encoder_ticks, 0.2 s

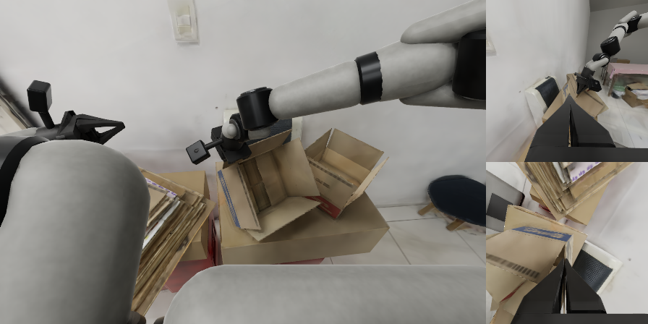R joints -88 15 -90 -99 20 39 -35, 471 106 258, 29 22 -93, 80 48 36, 2. L joints -26 104 -50 -103 97 -42 -81, 429 333 396, 40 -92 1, -92 -40 -1, 0. Torso joints 681. Base. Camera 64 60 647, 71 -1 -70, 0 -100 1
1042,2217,1029,922,2270,2489,1648,2,1747,3235,1476,872,3151,1568,1130,0,681,0,0,2048

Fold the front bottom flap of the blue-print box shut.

1063,2162,1043,1020,2247,2452,1582,0,1747,3235,1476,872,3151,1568,1130,0,681,0,0,2048
